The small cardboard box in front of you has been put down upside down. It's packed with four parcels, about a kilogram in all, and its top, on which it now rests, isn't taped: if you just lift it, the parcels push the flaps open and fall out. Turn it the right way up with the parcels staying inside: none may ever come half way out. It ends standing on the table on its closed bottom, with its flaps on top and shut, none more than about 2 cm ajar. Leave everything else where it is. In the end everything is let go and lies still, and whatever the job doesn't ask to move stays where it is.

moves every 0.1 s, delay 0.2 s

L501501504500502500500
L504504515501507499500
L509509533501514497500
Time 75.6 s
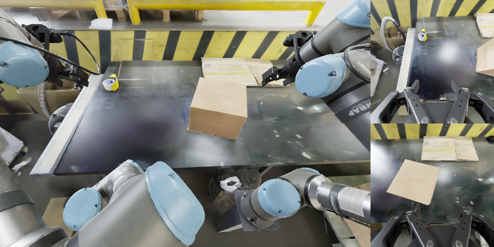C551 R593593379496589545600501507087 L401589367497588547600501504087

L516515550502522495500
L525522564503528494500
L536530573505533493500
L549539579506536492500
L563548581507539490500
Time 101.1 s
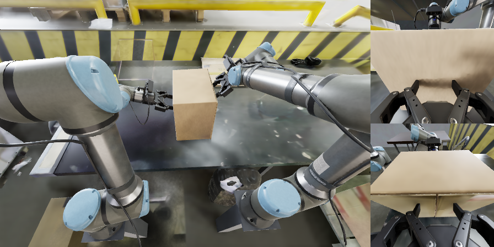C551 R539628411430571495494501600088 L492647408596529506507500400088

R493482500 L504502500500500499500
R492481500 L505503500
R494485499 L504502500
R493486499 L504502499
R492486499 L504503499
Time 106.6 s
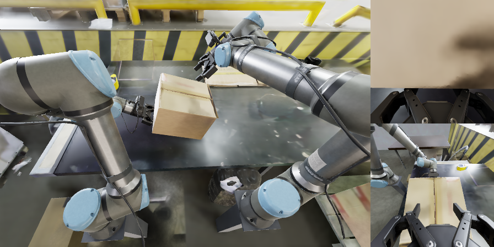C551 R515603410430571495493501600088 L466680406585552505506500400087

R510492500 L495517500
R509492501 L495516500500500502500
R509492501 L495515501
R508493501 L493509500
R506494500 L490505500499500501500
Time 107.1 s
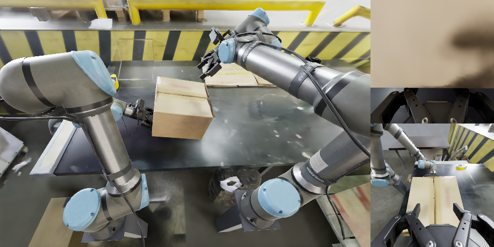C551 R519600410430571495493500600088 L464688406584554506507500400087

R505495500 L488501500
R504495500 L489500500
R504495500 L491499500
R504495500 L492499501
R504495501 L492499501
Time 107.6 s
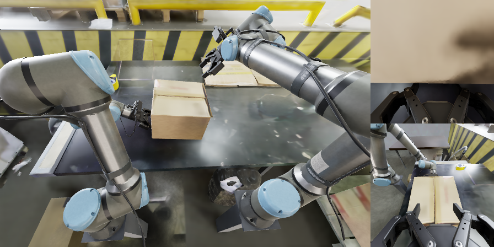C551 R521599410430571495493500600088 L460689406583555505507499400087

R503495501 L492499501
R503496500 L493499501
R503497500 L495499501
R503496500 L495499501
R502497500 L495500501
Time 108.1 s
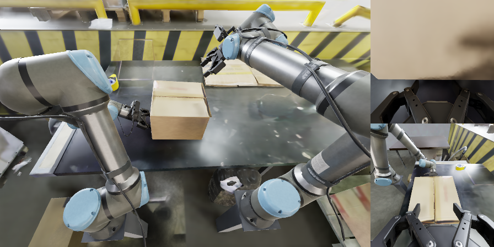C551 R522598410430571495493500600088 L457689406583555505507499400087

R502496500 L496500501
R502497500 L496500501500500501500
R502497500 L497500500
R502497500 L496500500
R502497500 L497500500
